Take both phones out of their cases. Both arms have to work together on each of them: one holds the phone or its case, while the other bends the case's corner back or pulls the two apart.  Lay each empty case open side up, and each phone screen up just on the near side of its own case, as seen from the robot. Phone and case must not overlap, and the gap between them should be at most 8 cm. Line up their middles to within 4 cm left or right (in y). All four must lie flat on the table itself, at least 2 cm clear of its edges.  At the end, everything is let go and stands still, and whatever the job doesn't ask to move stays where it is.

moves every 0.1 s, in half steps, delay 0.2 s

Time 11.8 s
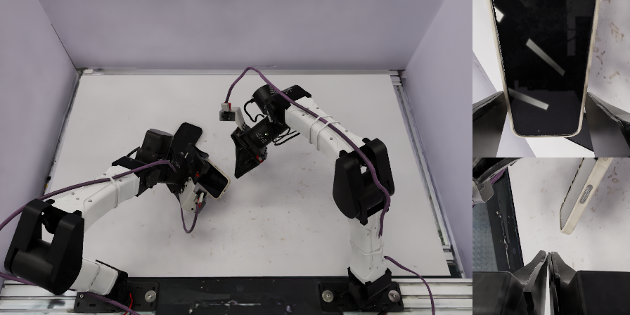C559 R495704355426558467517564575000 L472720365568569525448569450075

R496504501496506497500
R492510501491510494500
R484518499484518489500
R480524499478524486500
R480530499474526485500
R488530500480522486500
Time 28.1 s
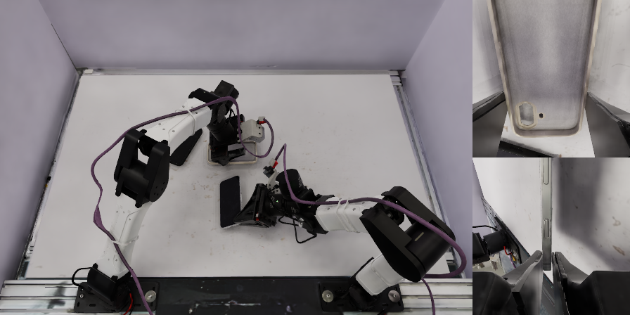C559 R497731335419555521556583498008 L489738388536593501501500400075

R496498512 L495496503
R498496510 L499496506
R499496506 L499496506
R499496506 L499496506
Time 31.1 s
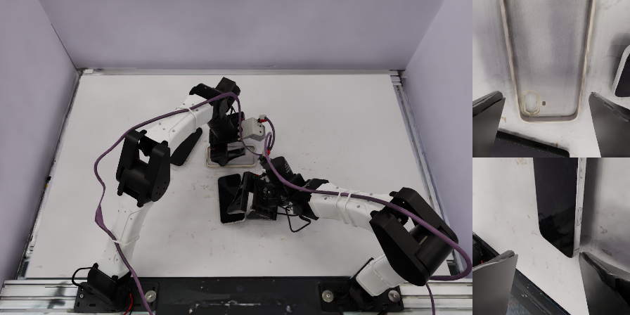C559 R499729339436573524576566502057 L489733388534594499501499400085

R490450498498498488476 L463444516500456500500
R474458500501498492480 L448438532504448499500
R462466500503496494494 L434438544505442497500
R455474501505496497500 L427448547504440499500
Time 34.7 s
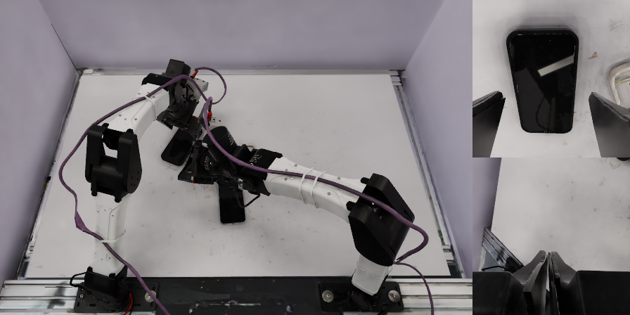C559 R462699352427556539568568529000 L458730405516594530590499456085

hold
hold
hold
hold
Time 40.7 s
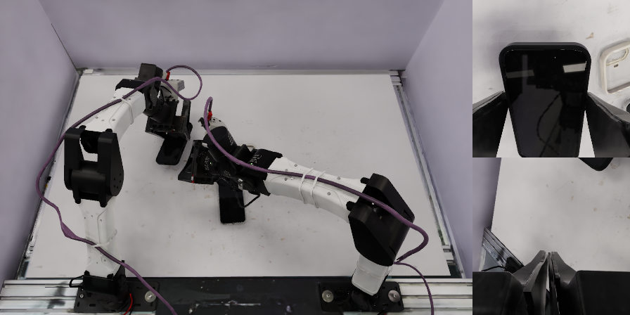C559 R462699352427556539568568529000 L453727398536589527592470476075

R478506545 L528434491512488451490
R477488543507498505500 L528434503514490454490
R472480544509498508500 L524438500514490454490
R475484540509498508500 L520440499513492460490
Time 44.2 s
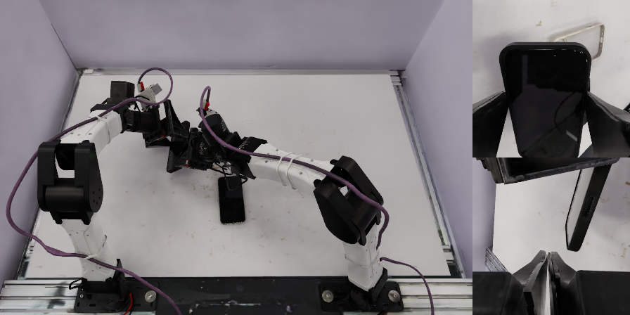C559 R457708367427556539566572520000 L456719392566567536573432491075

R506528503481512505500
R506526503483510505500
R506522499485508504500
R507520495488506502500
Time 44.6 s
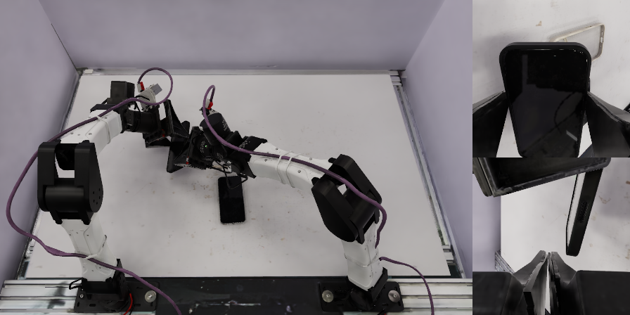C559 R457709368427555540564576513000 L456719392566567536573433491075

R509520493490504500500
R508520491492504499500
R510522491492504499500
R510524491490504496500
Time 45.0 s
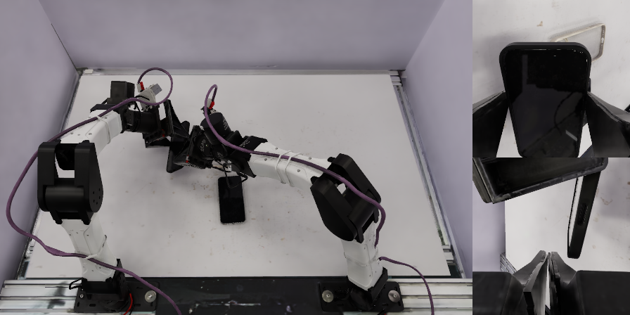C559 R456709369426554540563577511000 L456720392565567536574433491075

R510522491492502497500
R507514493494502497500
R505512495
R505506497
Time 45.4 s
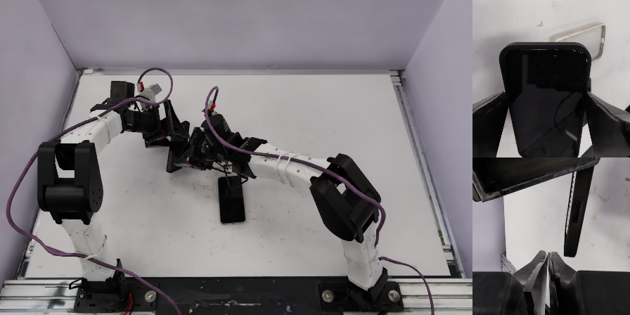C559 R457710369426555539563577509000 L456720392565567536574433491075

hold
hold
R502500498500500498540
R502500498500500498540
R502500498500500500540
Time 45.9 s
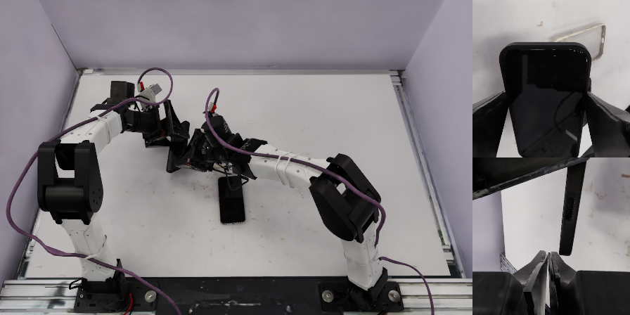C559 R457711368427556539563577507003 L456720392565567536574433491075

R502502500500500498520
R502502500500500498516 L502496498
R502500500500500498509 L502496498
L502496498
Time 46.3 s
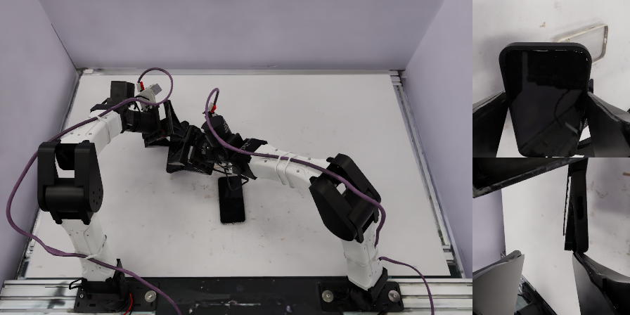C559 R457711368426556538563578507053 L455720392564568536575434491075

L502496498
L504496499
L504496499
L504496501
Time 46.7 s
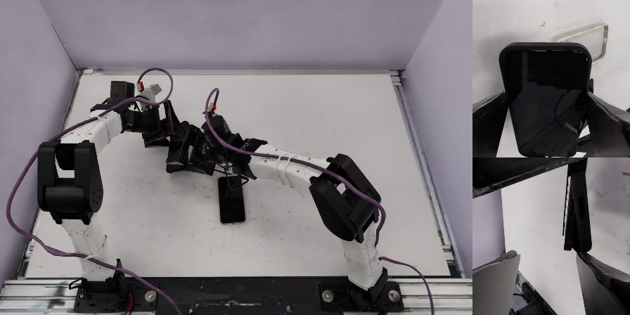C559 R457711368427556538563577507057 L455720392564568536575434491075

L502496500
L502496502
L502496502
L504496503
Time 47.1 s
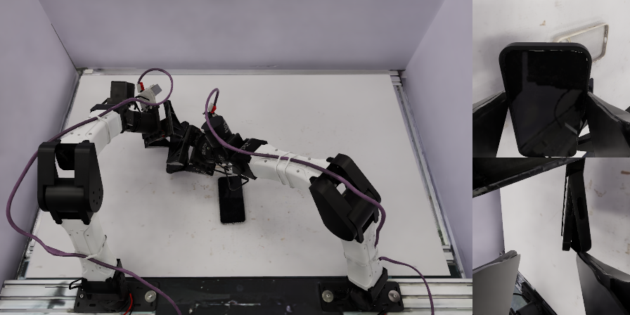C559 R457712368427557538563577507057 L455720392564568536574434491075

R500496502 L504496503
R498496502 L502496502
R498496502 L502496502
R498496502
R498494502
R498496502
R498494502
R498494502
R498494502
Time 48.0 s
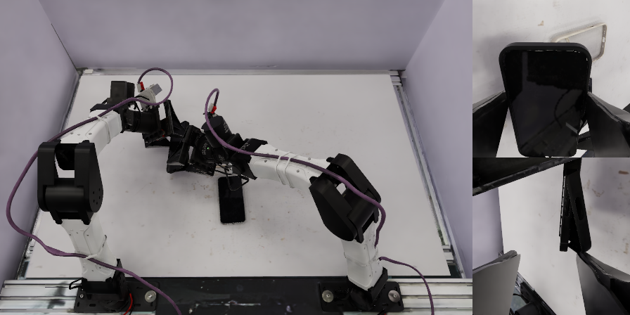C559 R458712368427557538564577507057 L455720392565567536574433491075

R495496505
R490498509
R487502514502498502500
R483508517
R483520519502496500500 L499504496
R482528521 L499506496
R482526521 L499506494
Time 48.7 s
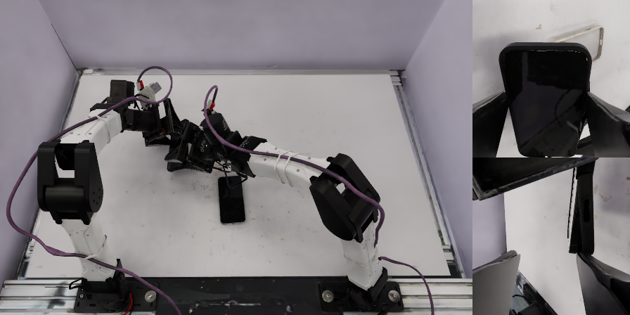C559 R456710369426556539563577508058 L456719393565566537573433491075

R482522521502496500500 L499506494
R491524517501500496477 L497506491
R497528516499504494477 L499506492494498499490
R502528512497506491483 L502506490494498499490
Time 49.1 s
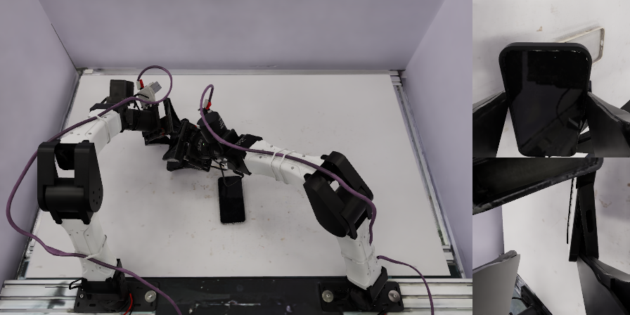C559 R455712370427557537564577509055 L455719394565566537574433489075

R498520512497508493482 L504506490
R500524512495508491483 L504506490
R500526512496510489487 L502506490
R492516511499506496481 L501506492
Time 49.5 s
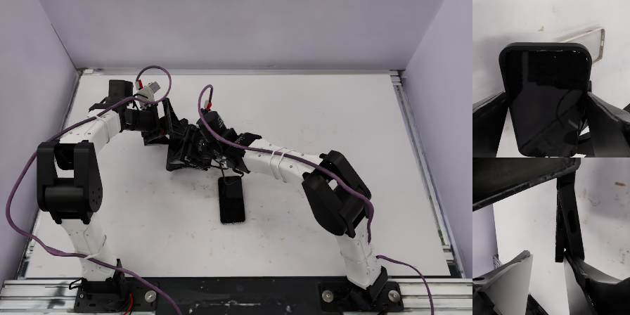C559 R456715371430561537568573506025 L455719393565566537574433490075

R492514509498506498482 L503504492
R490510511500506502489 L503504494
R488506512502504502494 L503502496
R486506512501504504494
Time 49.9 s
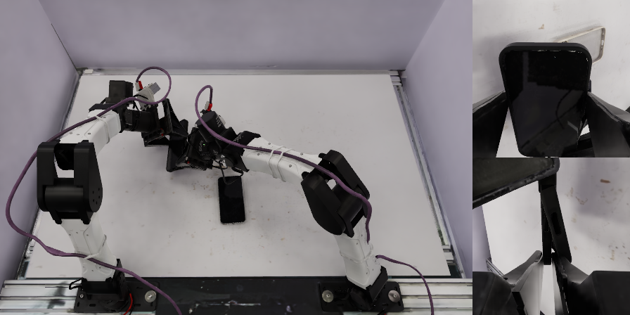C559 R458716371434565537571570504008 L455719393565566537574433491075

R486506512501504504494
R486504512503504505494
R488504512503504505494
R490502511503504505494 L503498496
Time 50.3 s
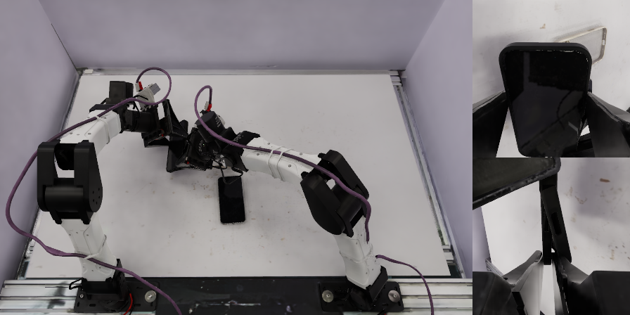C559 R458717371434566536571570503008 L455720393564567537574433492075

R494502511502504502494 L505496495
R494500511502504502494 L505496493
R494500509502504502494 L505496493
R497500508 L508496491
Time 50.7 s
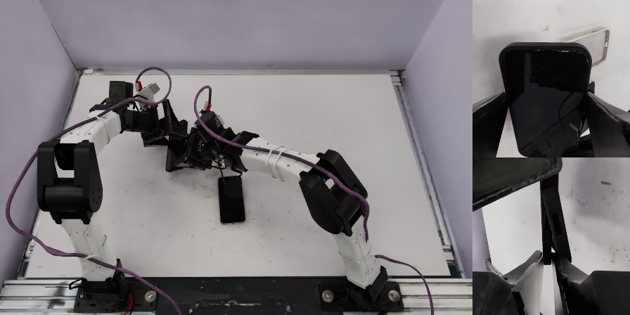C559 R457717371434565537571570504008 L454720393563567538575434492075

R497500508 L508496491497502495490
R497500508 L508496491497504495490
R497500508 L508496491497504495490
R497500508 L507496493
R497500508 L507494493
R497500508 L507494493
R497500508 L507494493
R497500508 L507494495
R497500508 L507494495
R494492501498506489494 L507494493
R493484495494508477494 L507494495
R487476496489512472494 L507494495
R487476496485516469494 L507494495
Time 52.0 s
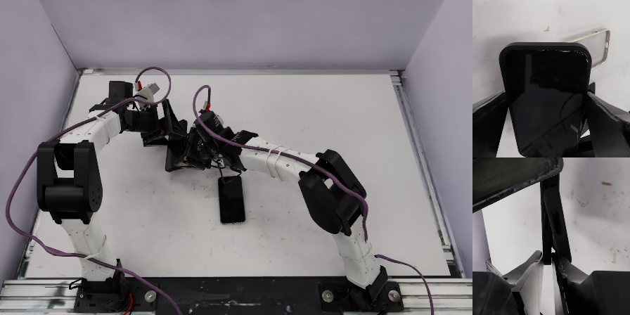C559 R456717372435567536572569503008 L454720394563567538575434491075

R488474498484514477494 L507494495
R490474498480516485494 L507494495
R495476495483512495494 L507496495
R494476489486510502494 L506496499
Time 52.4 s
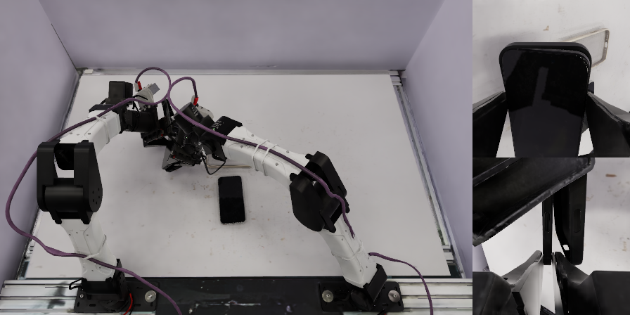C559 R452713371447578535581558493008 L454720393564567538575434492075

R494478485491506507494 L504496503
R492480485494502509494 L501498506
R490482486496500510494 L498498510506500503490
R491480482500496510494 L498498510506500503490
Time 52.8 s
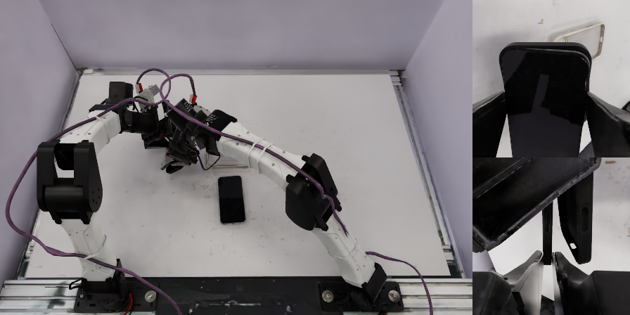C559 R452711370451581532582555486008 L455720392566566535573432493075

R491480478502494512494 L498498510506500503490
R493480479504494513494 L499500508506498503490
R491474478504490513494 L499500508
R490470476502488512494 L497500508
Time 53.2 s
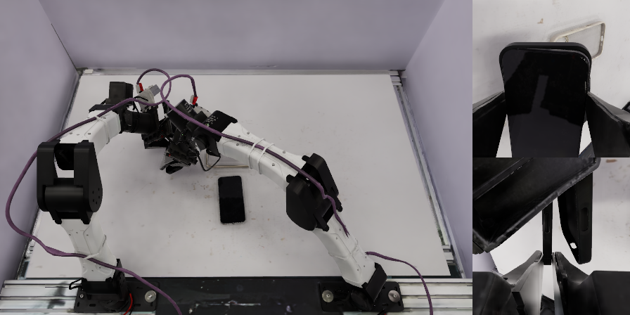C559 R452712370450580533581556485008 L455720391566566535573432492075

R490470476500488510494 L496498510
R490470476500488510494 L497498508
R490468476500488510494 L497500508
R490470476500488510494 L497500508
R490470476500488510494 L495500505
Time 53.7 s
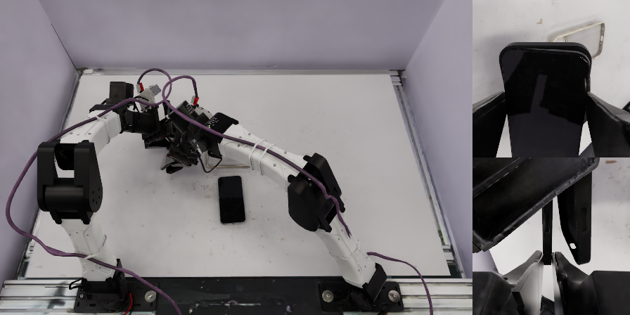C559 R452712370450580534581557485008 L455720392566566535573432491075

R490470476500488510494 L495502503
R490470476500488510494 L495502503
R490470476498488510494 L495502503
R488470478498488510494 L493500503
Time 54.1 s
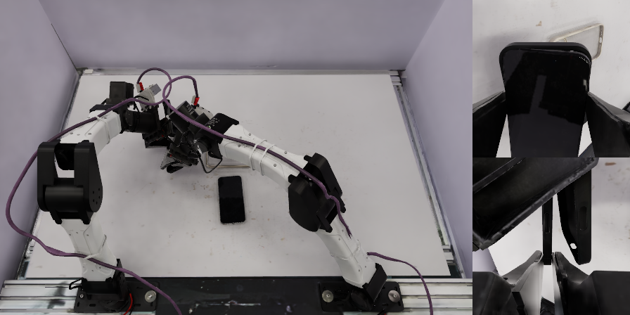C559 R452712370450579534581557486008 L456719392566566536572432492076

R487470480498490510494 L493500505
R487472482498490510494 L493500505503500505490
R492478488501494506493 L493500507503500505490
R499490496 L491500507
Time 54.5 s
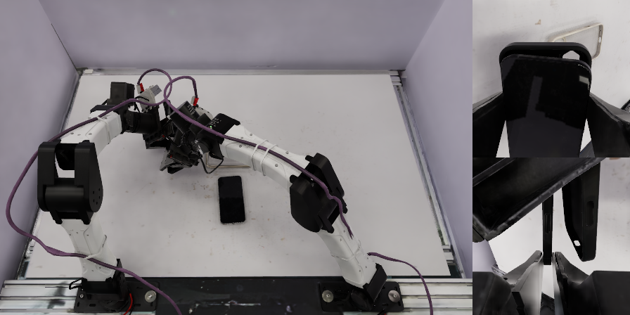C559 R451710368447578532580559488008 L456720392566566535572431493076

R505502505503504496493 L489500506
R512510510501506492493 L489500506
R516514515501508492493 L489500506
R514512514501508492493 L489500506
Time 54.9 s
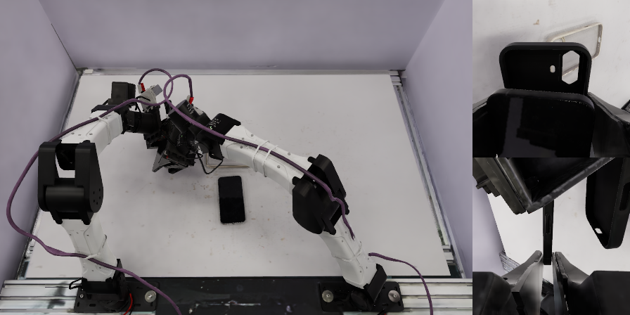C559 R449707366441575529577563492008 L457720392566566535572431493076

R514512513501506492493 L489500504
R514512511501506492493 L493500505
R512512510501506494493 L493500505
R511510510499506494493 L493500503
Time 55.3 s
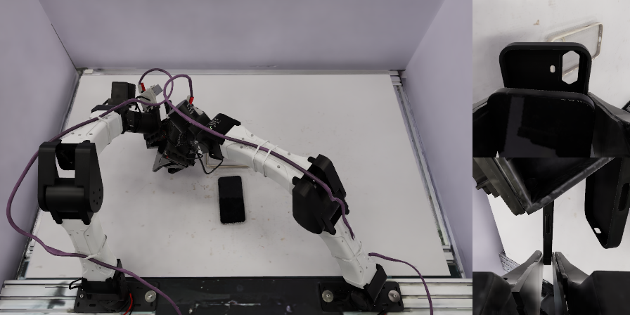C559 R449707366441576529577563491008 L457720392566566535572432492076

R507508507 L494504501
R506506503 L494506499
L494506499
R495500503 L494506499
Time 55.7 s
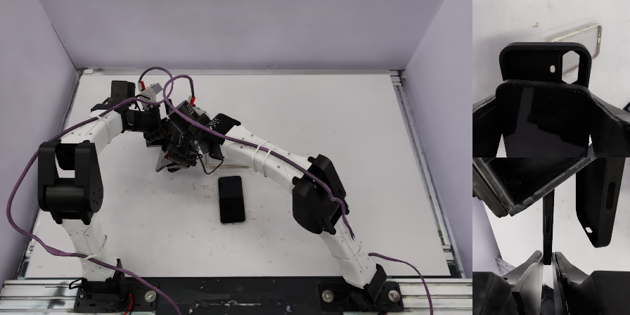C559 R450708366444577530579561490008 L456719392566566536573432491076

R495498503 L496504499
R493498503 L496504499
R495500503
R496502501
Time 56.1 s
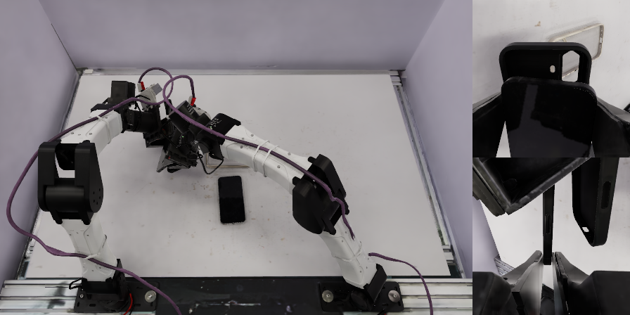C559 R451708366445578531579560490008 L456719392566567536573432491076

R495504503
R496504501
R496504501
R498506502
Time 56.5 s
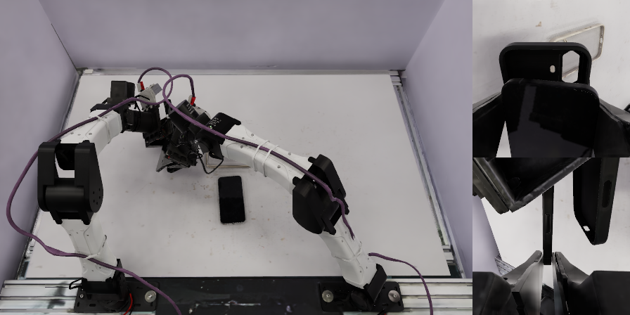C559 R450707366445578531579560490008 L456719392565567536573433492076

R498504502
R498508489503498505494 L502502502
R497508479507496509494 L501502504
R500512462508494513494 L502500512
R505500444510494514494 L503498519
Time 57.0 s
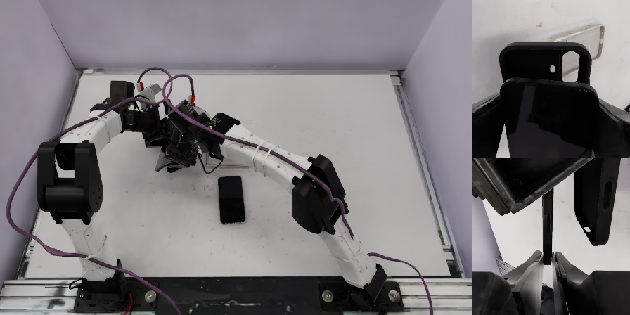C559 R450708367444577531579561490008 L456719392565567536573433492076

R504496426510492514494 L508494528
R498488416511490516494 L508496536
R491484409511490518494 L510504538
R489480407510492516494 L510508538
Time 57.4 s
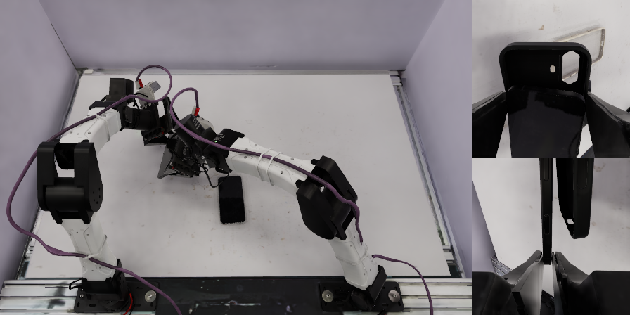C559 R451713361441574533576564493008 L455718394564567537575434492076

R491470421508496515494 L497514540497502506490
R494456438505502517494 L487522542493502515490
R494456450505502519494 L481534531493500529490
R496462451503500521494 L476546520491500539490
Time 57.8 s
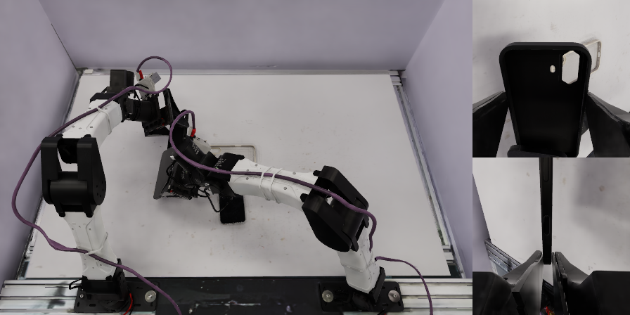C559 R450716347437571530574567498008 L455716401563567539575435490076

R494492452501496518494 L473560504488498547490
R493520454497494516494 L471566501489496551490
R494532464497492518494 L478572498489496553490
R495534471497492520494 L480576499489496555490
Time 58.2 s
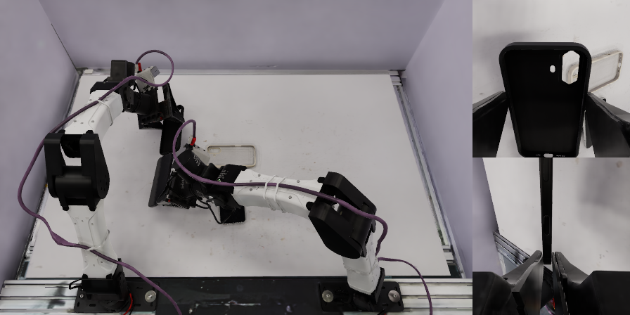C559 R448715341433567530570571498008 L450718405551576540585448492076

R495536481496492522494 L481578503491494555490
R498542489496492522494 L483578507495492556490
R499546494497490520494 L485576504493490556490
R503554492495490517494 L488572500493490556490
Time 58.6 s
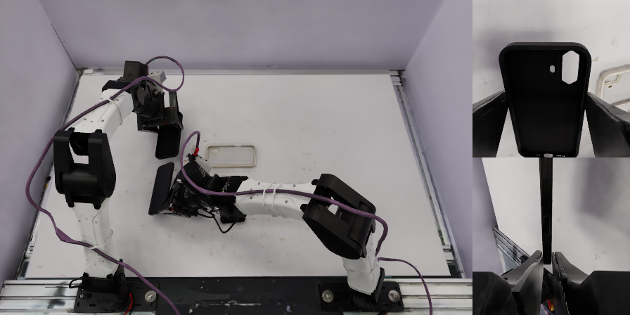C559 R448720338428563528565576498008 L447725405530587539595469495076

R507548495495490515494 L492566501494490548490
R507538495496492513494 L494558501495490542490
R505524493498492512494 L492548501495492530490
R505514493498494510494 L492544499497492520490
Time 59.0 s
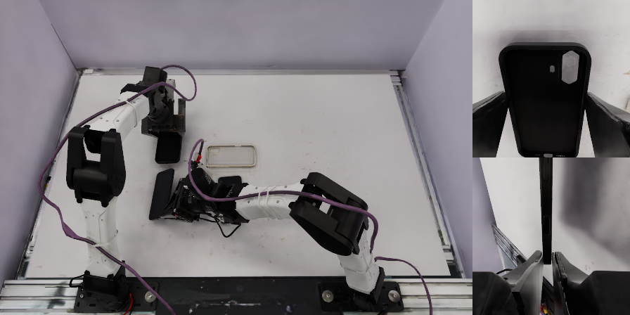C559 R448728338424559525561579498008 L446733405509592537600492497076

R508510491499496506494 L496538499496494512490
R510514491 L500538498497496508490
R512522492 L505540497495496505490
R511518486500494502494 L502534498497496504490
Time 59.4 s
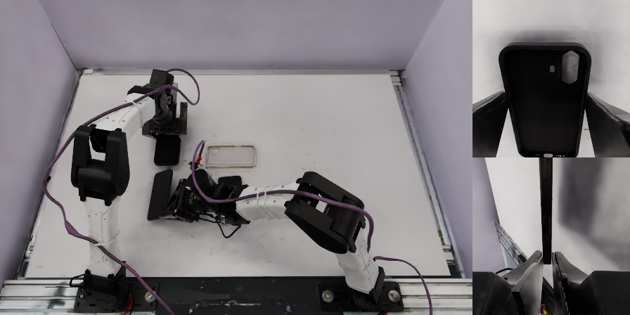C559 R447729338421556524557582499008 L444735405500593537600500499076

R508510479502492502494 L498528500498494502490
R510510477502492500494 L498528498496494501490
R510508479500492500494 L503528496496496501490
R511508484500492500494 L501528496496496501490
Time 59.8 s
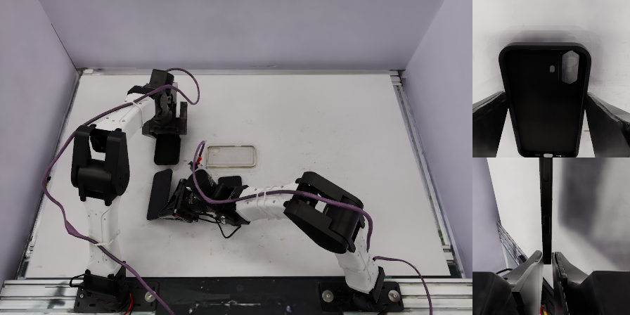C559 R447729338420555525557582500008 L444735405500593538600501499075

R511508484500492500494 L503530496496496501490
R511508484500492500494 L503528496
R511508484500494500494 L503528496496496501490
R511508486 L501528494
R508502491 L501526494
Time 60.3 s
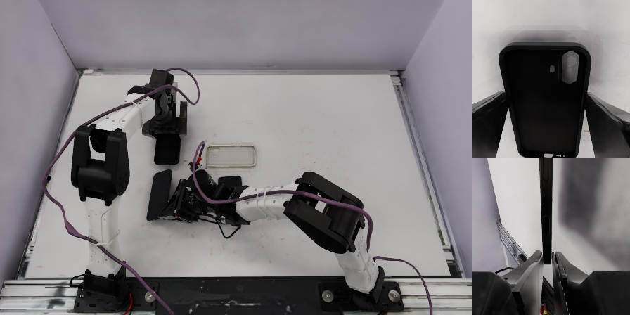C559 R447729337420555524557582500008 L444735405500592538600500499075

R501492496 L501520494
R498490498 L502508498
R498490500
R500490500
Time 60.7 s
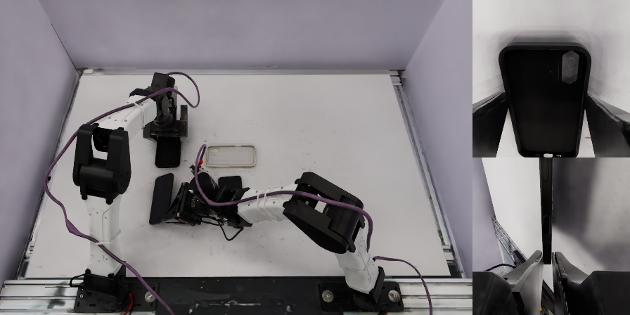C559 R448731336420556522557582500008 L444739405499593536600501501076

R500490500
R500490500
R500490500
R500492500
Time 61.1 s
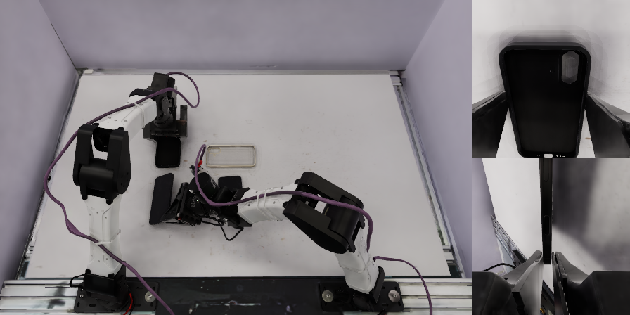C559 R448731336420556522557582501008 L444739405499593536600501501076

R498492500
R500496500
hold
hold
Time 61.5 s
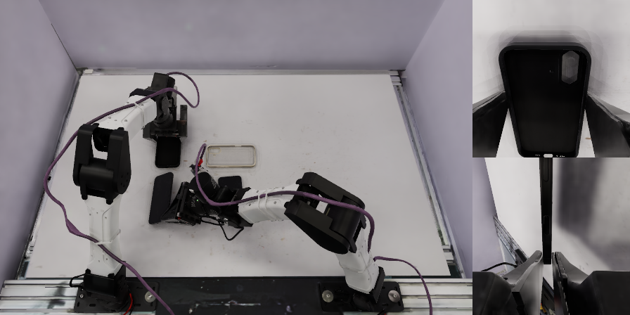C559 R448730336419555522556583501008 L444739405499593536600501501076

hold
R500502500500500500540 L500498500500500500514
R500502500500500500540 L500498500500500500511
R500502500500500500540 L500498500500500500510
R502508498498500498518
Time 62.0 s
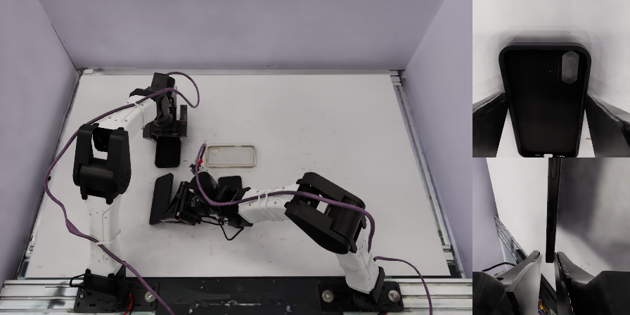C559 R448729336419554522556583502028 L444739405498593536600501502080

R502510498499500496514
R502510498499500496508
R502510498
R502510498
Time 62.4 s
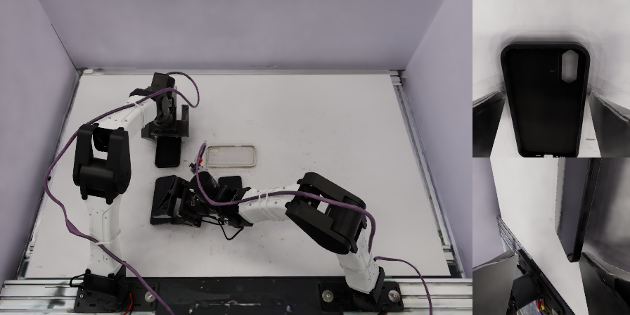C559 R448728336418553523555583502062 L444739405498593536600501502085

R503510496
R507512497497500481500 L500490500
R511514498498500465500 L500484498
R516512499500500453500 L500468498
R519504505503500448500 L502450502
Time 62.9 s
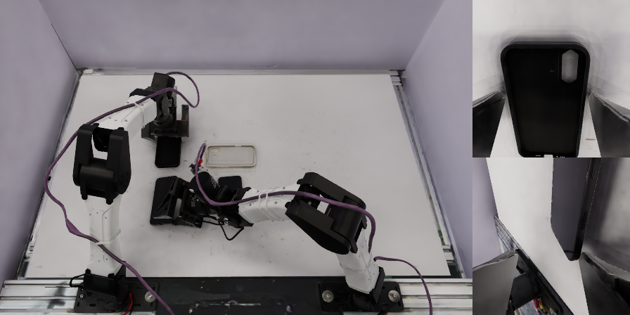C559 R448730336421557521558581501062 L444739405498593536600501502085

R542510505501502443500 L501430504
R564522503500504441500 L502418502
R583502502498504453524 L496404487
R593476499500504465524 L490390474
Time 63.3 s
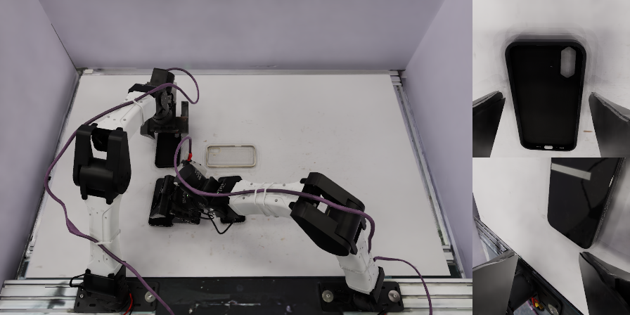C559 R448727336431570521572569504062 L444734406498593536600501502085

R586442504501504480518 L486386463
R576428509502504488500 L481380456
R567456513500506488500 L484396461
R557492510496506485500 L485416467
